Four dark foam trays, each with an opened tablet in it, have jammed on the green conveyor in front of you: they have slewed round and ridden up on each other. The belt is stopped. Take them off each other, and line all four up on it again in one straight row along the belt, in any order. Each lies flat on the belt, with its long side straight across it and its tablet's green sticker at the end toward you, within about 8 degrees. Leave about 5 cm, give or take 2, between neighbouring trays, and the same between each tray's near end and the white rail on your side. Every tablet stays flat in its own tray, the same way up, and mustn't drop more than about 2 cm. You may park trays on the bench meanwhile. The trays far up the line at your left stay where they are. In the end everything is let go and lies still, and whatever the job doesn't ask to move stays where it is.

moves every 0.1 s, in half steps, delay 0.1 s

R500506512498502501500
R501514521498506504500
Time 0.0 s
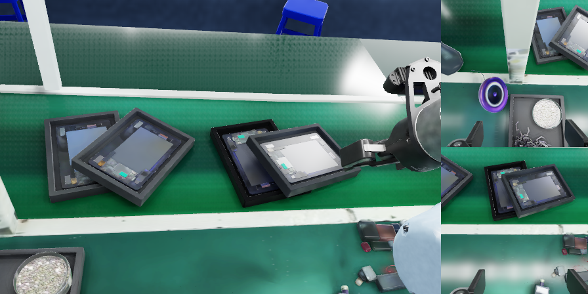C545 R575610357496588547599498512087 L404609333493589546599500515088

R504534554492514510500
R506552582487522513500
R508574616481530519492
R511590643478538521492
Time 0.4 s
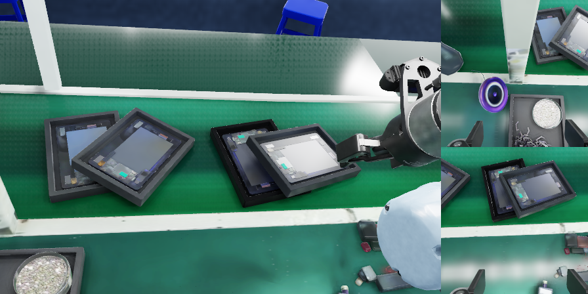C545 R575614362496590544600501507087 L404609333493589546599500515088

R513600661476544525487
R515608671473546525487
R515612678473548525490
R516614680472550523491
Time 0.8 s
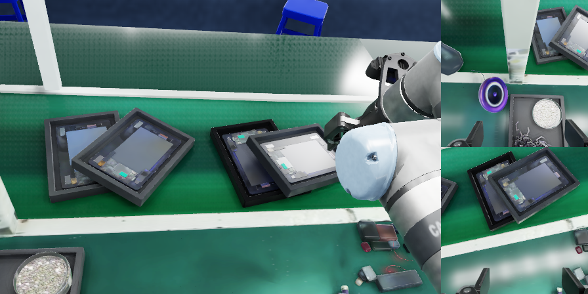C545 R577625380494593536599510490077 L404609333493589546599500515088

R515616681472550523491
R515616681471550521492
R515616681471550518491
R515616681471552518492
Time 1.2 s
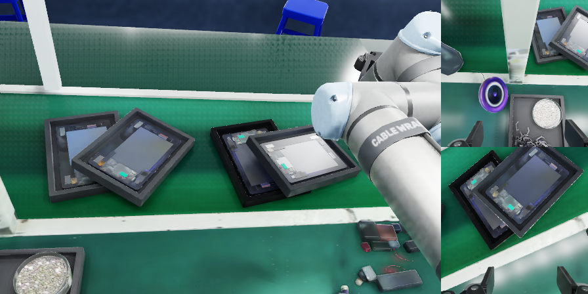C545 R578639402492596526593517468068 L404609333493589546599500515088

R515616681470552517491
R516618680469552515492
R516618680468552513491
R515618678468552513492
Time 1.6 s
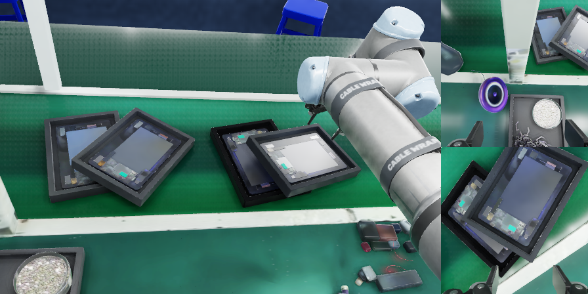C545 R580652424489598516583518447060 L404609333493589546599500515088

R515618678469552511491
R515618678468552509492
R515614674469550508492
R513612668468550506492
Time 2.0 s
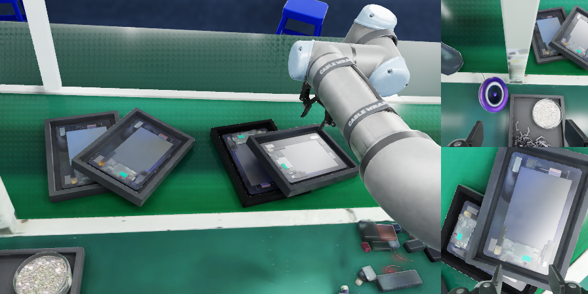C545 R582666445487599506569513429052 L404609333493589546599500515088

R511596643473542506494
R509582618476536504495
R508560583484526501500
R505542556488518500500
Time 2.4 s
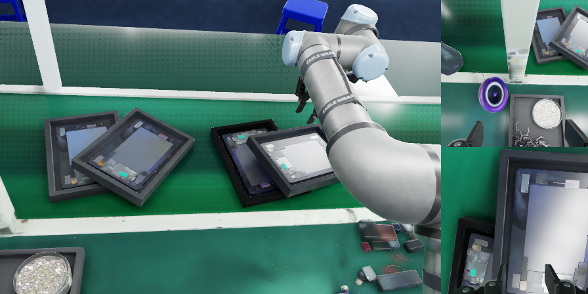C545 R583678463485599497554505416045 L404609333493589546599500515088

R505526533493510500500
R502514518496506500500
R501508509
R500504504
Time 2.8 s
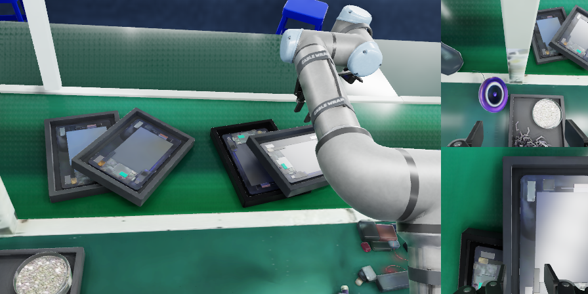C545 R583681468485599494549502413044 L404609333493589546599500515088

hold
hold
hold
hold
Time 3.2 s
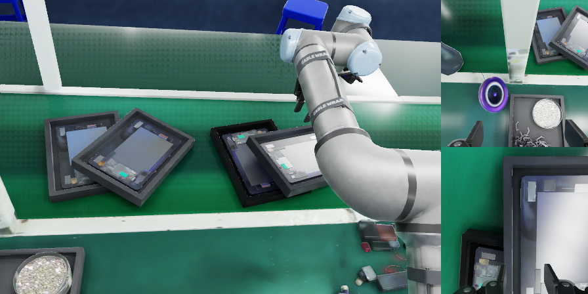C545 R583682469484599493549502413044 L404609333493589546599500515088

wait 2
R496510505
R492520510
R480550520
R469576530
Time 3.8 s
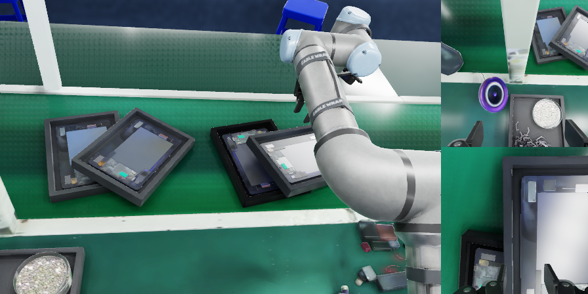C545 R583683469484599493549502413044 L404609333493589546599500515088

R464596528
R465606523503500501500
R472596516
R478586507
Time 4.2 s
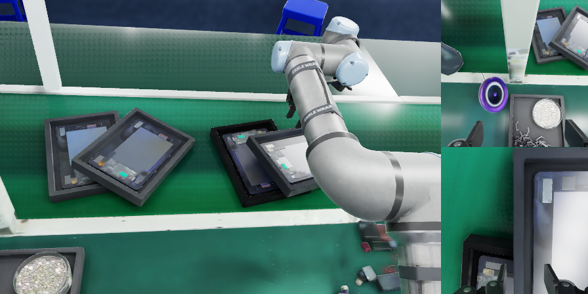C545 R580693473484599494549502413044 L404609333493589546599500515088

R485562503
R490544499
R492526498
R494516499
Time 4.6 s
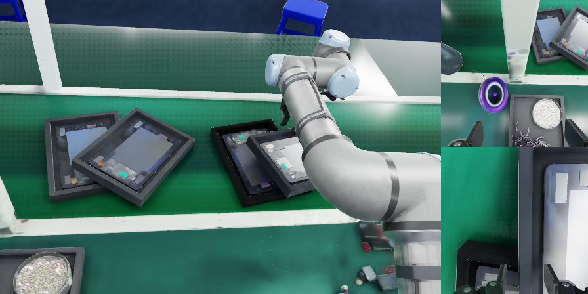C545 R578701473484599494549503413044 L404609333493589546599500515088

R496508498500500500460
R497504499500500500460
R497502499500500500460
hold
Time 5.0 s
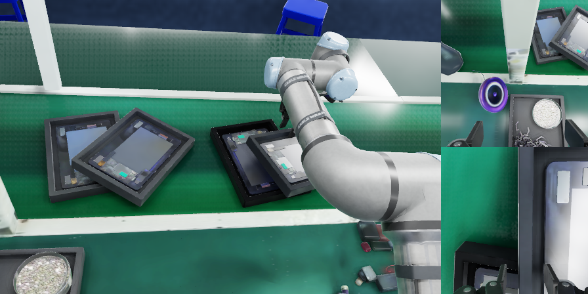C545 R578702473484599494548503413037 L404609333493589546599500515088

R497500499500500500470
R497500499500500500485
R500500500500500500485
R500500500500500500485
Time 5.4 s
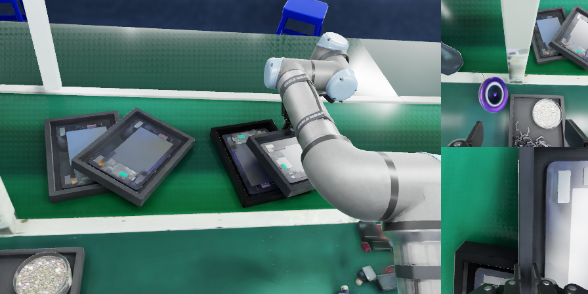C545 R578703473484599494548503413015 L404609333493589546599500515088

hold
R500486500
R500474500501498497490
R515456493503482493490
R529440486507464488490
R549442480511440488490
R566454474513422487490
R578474466513408487490
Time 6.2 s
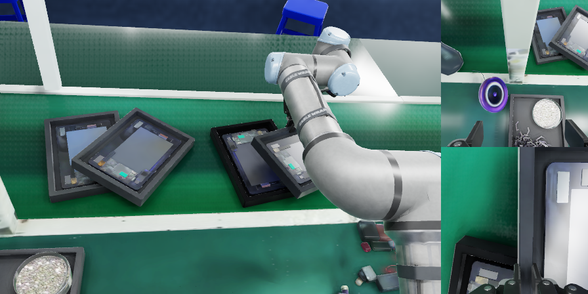C545 R580698472488599495559503420015 L404609333493589546599500515088

R587488465514400489490
R590500463514396489490
R592506462511394488490
R592516462510394489490
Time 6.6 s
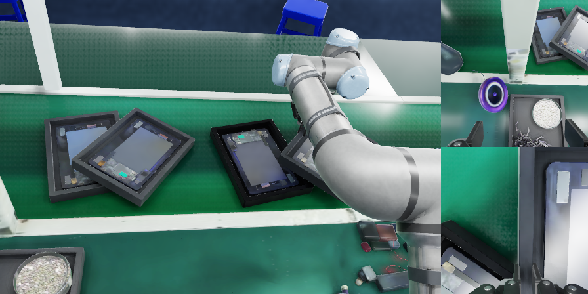C545 R589697467495600496586503449015 L404609333493589546599500515088

R594522461508394487490
R584536465507404488490
R575548468505414490490
R555554479502438492490
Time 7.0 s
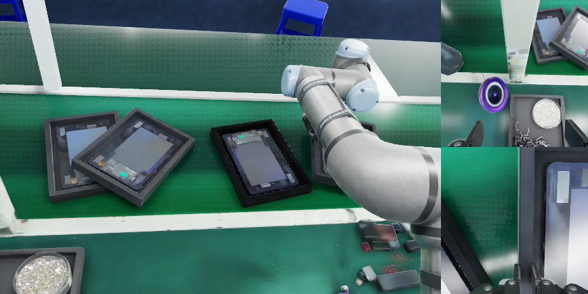C545 R600701463500600499600499490015 L404609333493589546599500515088

R536556486501460494490
R522544493502476496490
R512534497502488499490
R508524497
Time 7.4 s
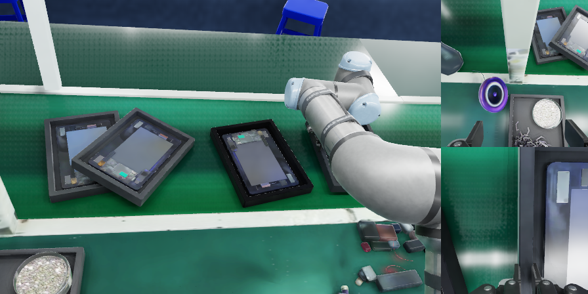C545 R605707461503600500599497511015 L404609333493589546599500515088

R507512500
R504506500
R504502500
hold
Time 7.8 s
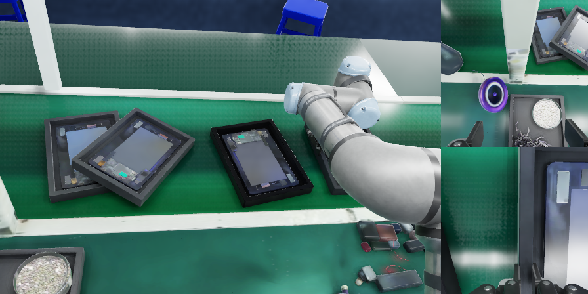C545 R605709460503600501599497513015 L404609333493589546599500515088

hold
hold
hold
hold
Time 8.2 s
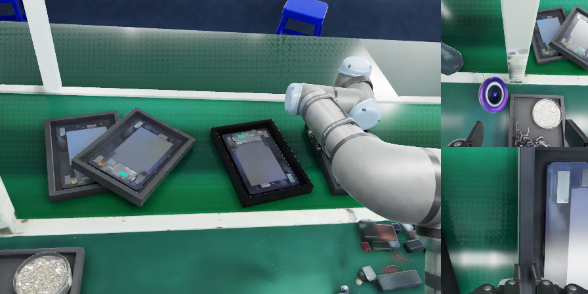C545 R606709460503600501599497513015 L404609333493589546599500515088

hold
R498498501499500498529
R498498501499500498529
R498488501500500500529
R498478501501500502529
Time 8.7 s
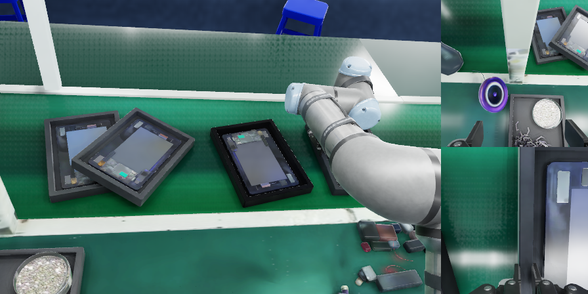C545 R606709460503600500599497513019 L404609333493589546599500515088

R486452500500498504520
R473426499500494507505
R438408497500486507500
R407402496499478506500
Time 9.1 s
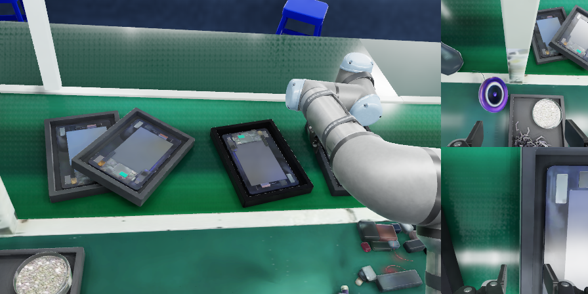C545 R605705460502600500599498514044 L404609333493589546599500515088

R381410493500472504500
R369418492499468503500
R379434493501470502500
R394448490500474500500
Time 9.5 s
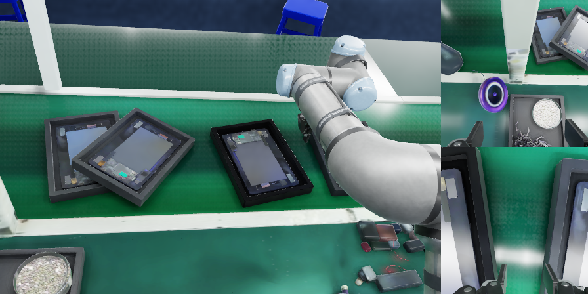C545 R592695460500600500597500524044 L404609333493589546599500515088

R422464493500482500500
R446474494500488500500
R466484496500492500500
R482488498
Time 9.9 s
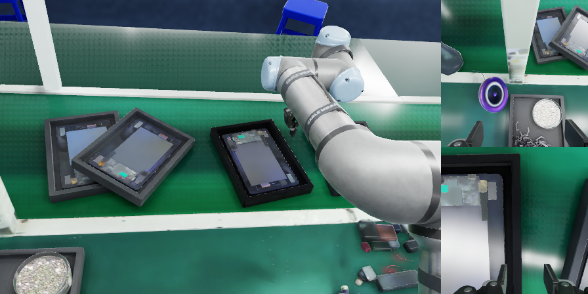C545 R582690459500600499595500532044 L404609333493589546599500515088

R489492498
R494494499
R497496499
R497496499
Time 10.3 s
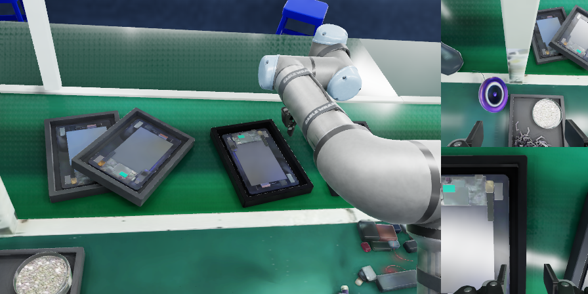C545 R580689459501600499594500533044 L404609333493589546599500515088

hold
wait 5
R501512502
R503522501
R503556501
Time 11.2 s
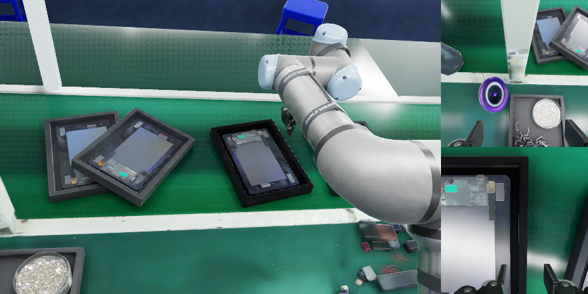C545 R580689459500600500594500534044 L404609333493589546599500515088

R503588501
R503608501
R503616501
R502604499
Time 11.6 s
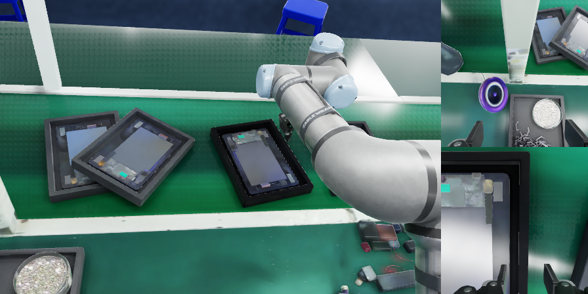C545 R580696459500600500594500534044 L404609333493589546599500515088

R502590499
R502568499
R502550499
R502532499
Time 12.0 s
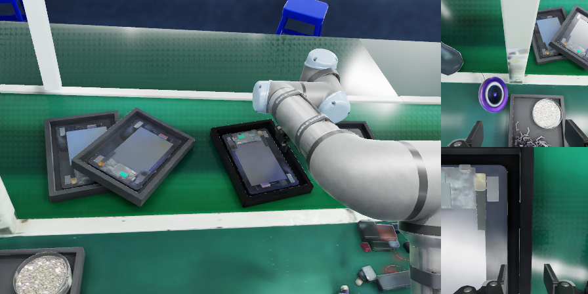C545 R580707459500600500594500534044 L404609333493589546599500515088

R502522499
R503514498500500500460
R503510498500500500460
R503508498500500500460
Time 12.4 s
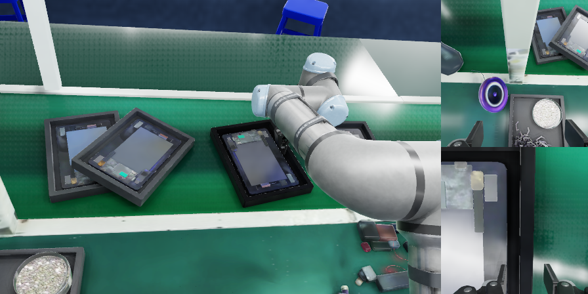C545 R580709459500600500594500534044 L404609333493589546599500515088

R502506499
R502504499498500501470
R500502500498500501485
R500502500498500501485
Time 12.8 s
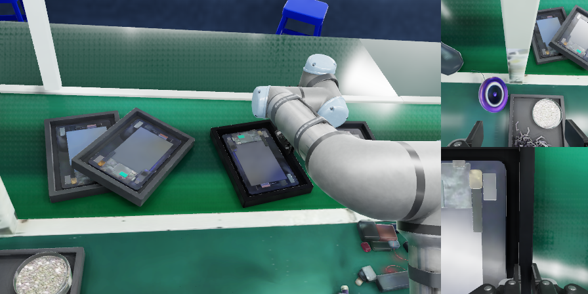C545 R580710459500600500594500534015 L404609333493589546599500515088

R500502500500500500485
hold
hold
R500488500
R500472500
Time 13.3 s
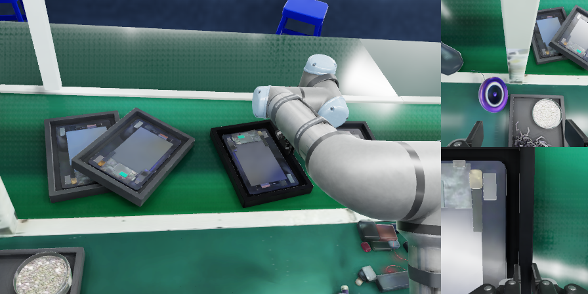C545 R580710459500600500594500534015 L404609333493589546599500515088

R499430498499496503490
R496390498498492504490
R483350499499468506490
R471326500500444507490
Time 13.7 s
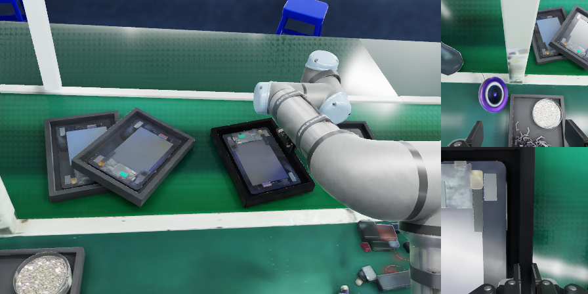C545 R580705458499600499594501535015 L404609333493589546599500515088

R459352496502418506490
R448384493503400505490
R442424492504388502490
R440456491506382501490
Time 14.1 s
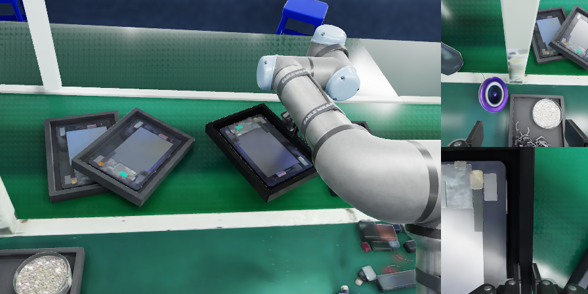C545 R576689458497600498579504561015 L404609333493589546599500515088

R438474492504378500490
R438486492506376498490
R439494490503376498490
R437496491505376497490
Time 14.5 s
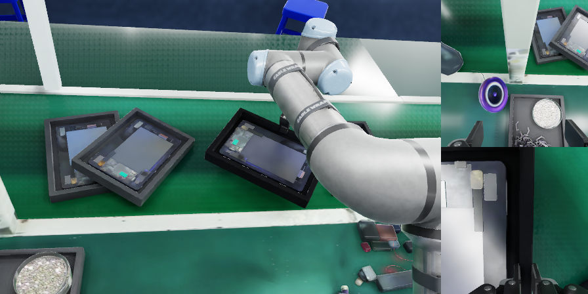C545 R569686457498600498540503592015 L404609333493589546599500515088

R437498491503376498490
R437498491503376498490
R440498491503376498490
R440498491503376498490
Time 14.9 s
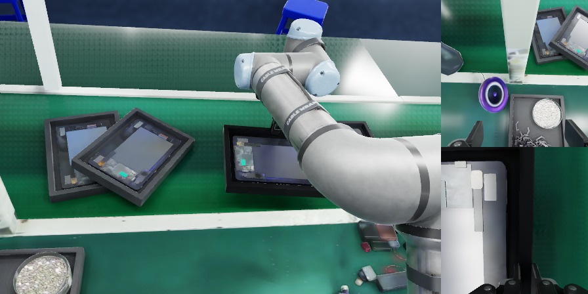C545 R562687456499600498490502599015 L404609333493589546599500515088

R440498491502376499490
R440498491502376499490
R437498491502374499490
R437498491501374497490
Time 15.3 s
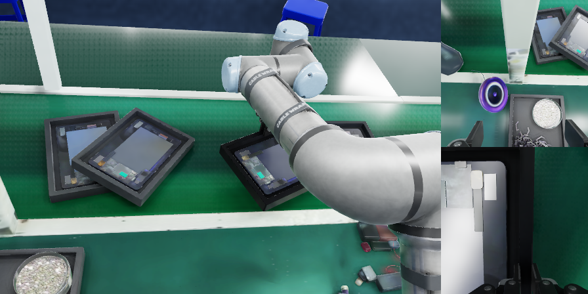C545 R555688454501600499442502581015 L404609333493589546599500515088

R437500491501374497490
R437502491501376497490
R440526491501376497490
R440548491501376497490
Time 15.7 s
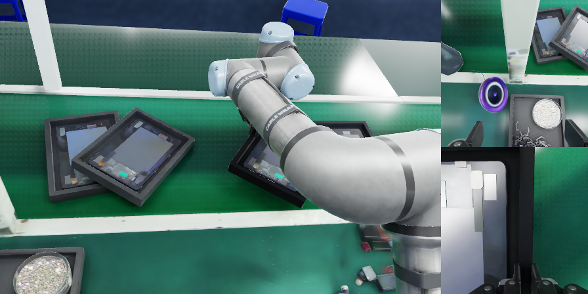C545 R547690453502600499409502541015 L404609333493589546599500515088

R448578493501398497490
R458604494499418498490
R472606497499446498490
R482596498499468498490
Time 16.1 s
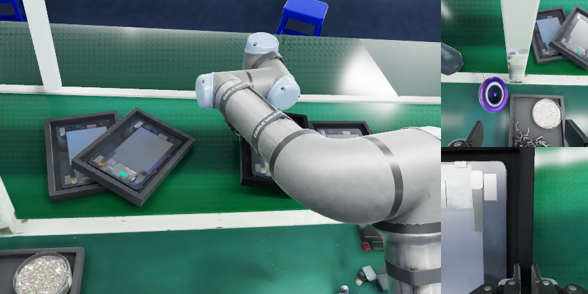C545 R541698452503600500400503498015 L404609333493589546599500515088

R490570499500482500490
R494548499502492499490
R497528499
R498514501
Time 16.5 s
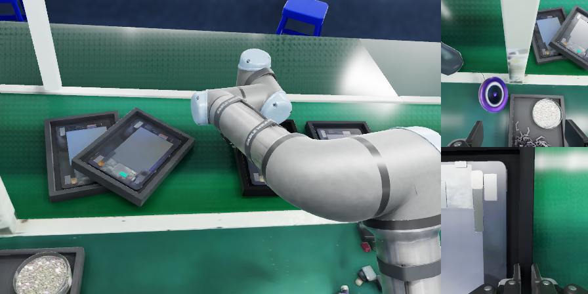C545 R540708452503600500401503488015 L404609333493589546599500515088

R498506501
hold
hold
hold
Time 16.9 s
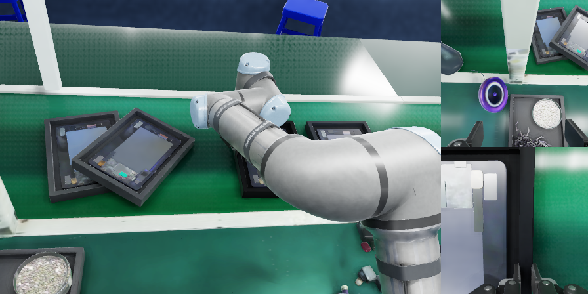C545 R540709452503600500401503488014 L404609333493589546599500515088

hold
R498496501
R498496501
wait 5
R498498501500500500529
R500498500500500500529
R500486500498500501529
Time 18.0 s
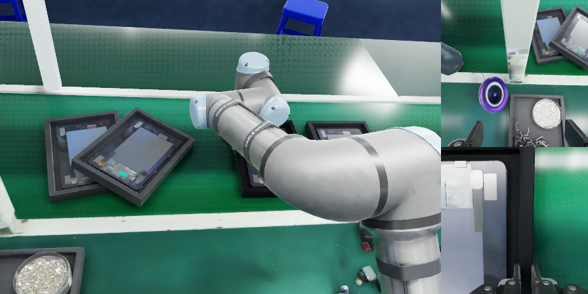C545 R540709452504600500401504487015 L404609333493589546599500515088

R500476500499500503529
R480452491499506506520
R461432484498512508505
R422422472496526512500
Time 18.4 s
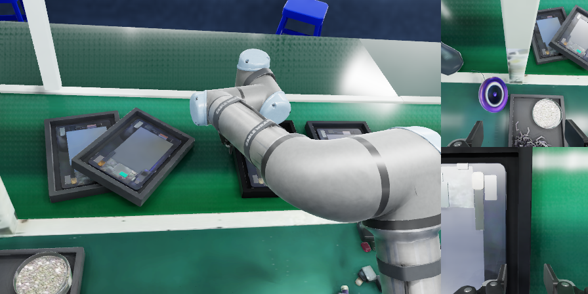C545 R539706452503600500401503488044 L404609333493589546599500515088

R387418458495536515500
R359424448494544516500
R342430440493550514500
R333438437492554513500
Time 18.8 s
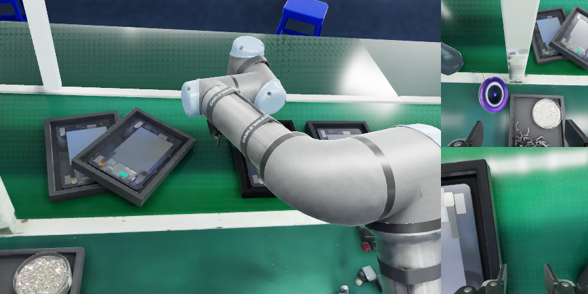C545 R527697448497600499400497501044 L404609333493589546599500515088

R327442435492556513500
R330448436490554511500
R334450438490552511500
R357460445489546509500
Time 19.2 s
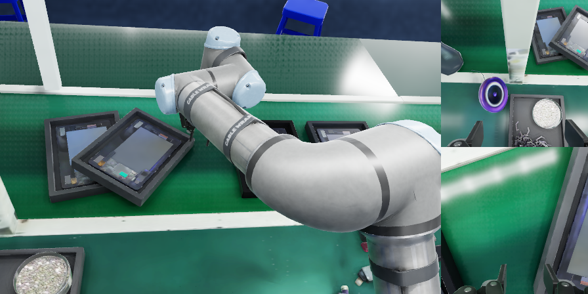C545 R507689440491600497403492524044 L404609333493589546599500515088

R380466454491538508500
R413476466494528506500
R440484477496518505500
R464490485497512502500
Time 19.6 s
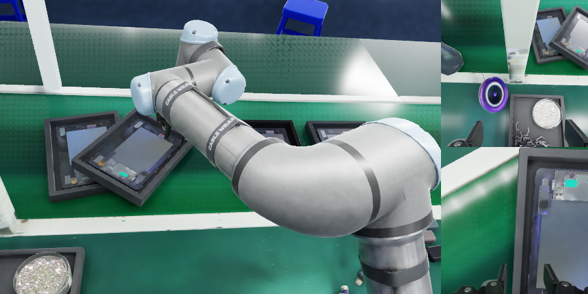C545 R492685435487599495409490540044 L404609333493589546599500515088

R481496493498506501500
R491498497
R496500498
hold
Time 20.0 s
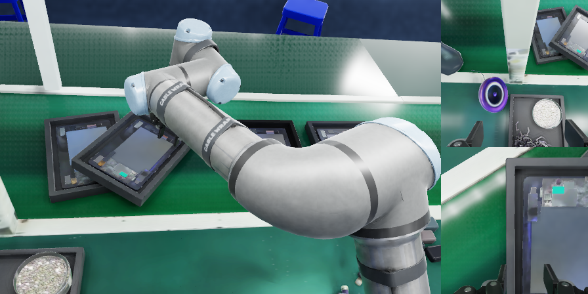C545 R488684433486599495410490543044 L404609333493589546599500515088

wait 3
R503514498
R507524496
R514558489
R520588483
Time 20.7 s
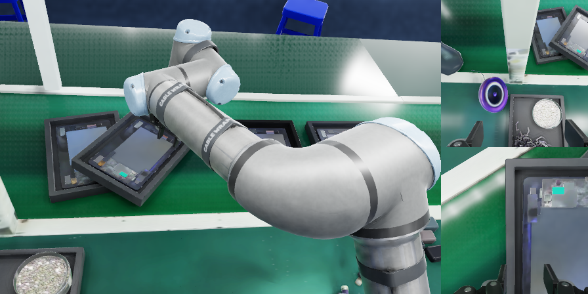C545 R488685433486599495410490543044 L404609333493589546599500515088

R517606482
R512616482
R507606486
R502592489
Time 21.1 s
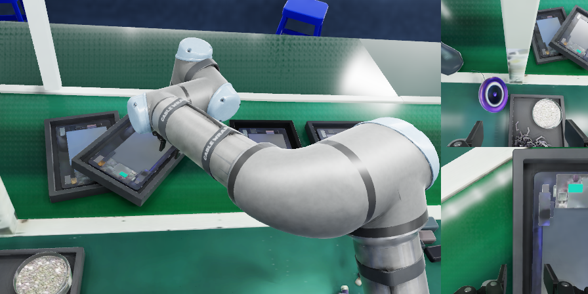C545 R490695431486599495410490543044 L404609333493589546599500515088

R500568493
R500550496
R498532497
R499520498
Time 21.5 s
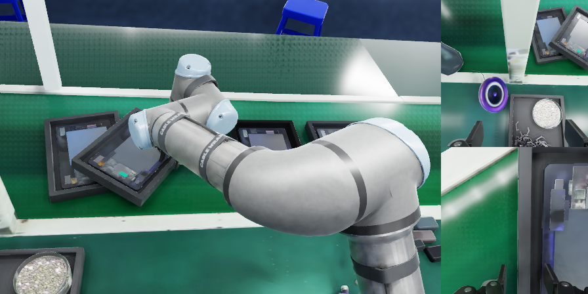C545 R490704430486599495410489543044 L404609333493589546599500515088

R499512498500500500460
R502508499500500500460
R502506499500500500460
R502506499
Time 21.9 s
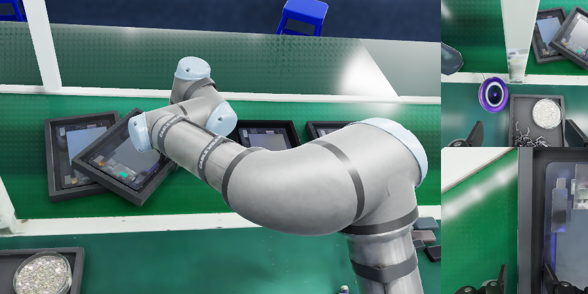C545 R490705430486599495410489543037 L404609333493589546599500515088

R502504499499500498470
R500502500499500498485
R500502500499500498485
R503490501501500497485
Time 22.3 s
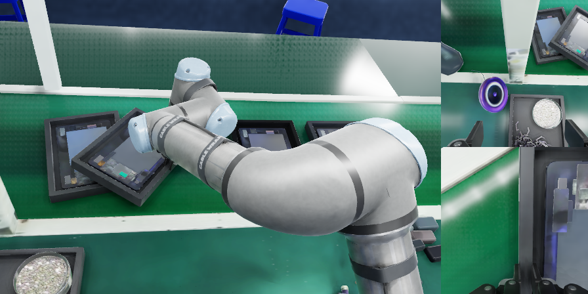C545 R490706430486599495410489543015 L404609333493589546599500515088

R503478501
R526456514504488495490
R550434530507476493490
R584416553510458493490
